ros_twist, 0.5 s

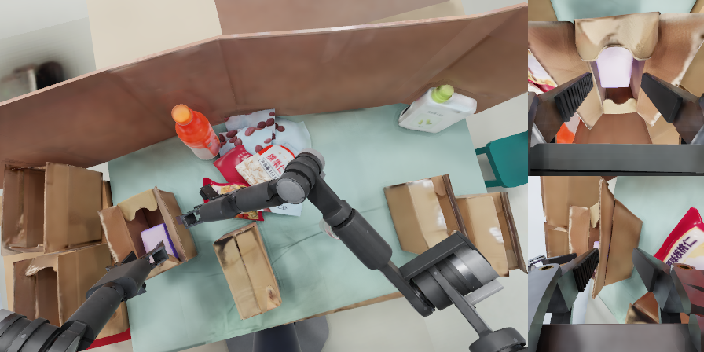R 560 89 190, 5 72 -69, 25 -68 -69, 49. L 502 213 184, 26 2 -97, -7 100 0, 68. Camera 526 -94 868, 11 -4 -99, -27 -96 0

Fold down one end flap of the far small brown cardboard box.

right_twist: {linear: {x: 0.000, y: 0.000, z: 0.001}, angular: {x: 0.00, y: 0.00, z: 0.00}}
right_gripper: {position: 0.049}
left_twist: {linear: {x: 0.002, y: 0.001, z: 0.028}, angular: {x: 0.00, y: 0.00, z: 0.00}}
left_gripper: {position: 0.067}
